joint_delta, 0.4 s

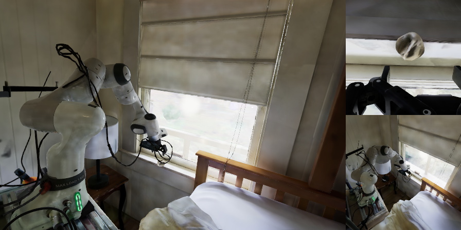R joints 41 52 -19 -104 90 174 -71, 641 184 -6, 42 12 -90, -27 96 0, 88. Camera -177 -613 568, 74 63 -23, 66 -75 9

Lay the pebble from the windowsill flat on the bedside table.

R463644515648503494512500
